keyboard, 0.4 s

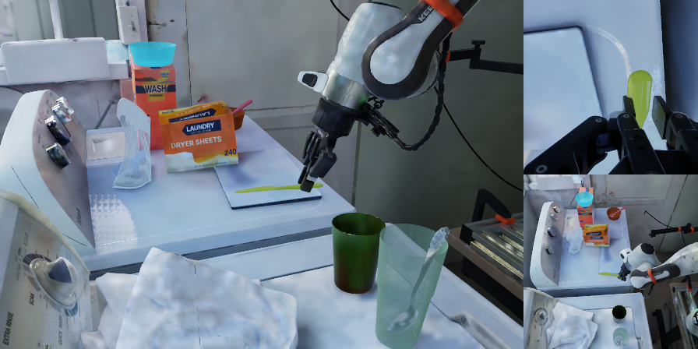R 86 378 848, -34 94 -1, 10 2 -99, 20. Camera 445, 0 39 92, 100 0 0

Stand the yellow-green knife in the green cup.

> a1 f1 x19
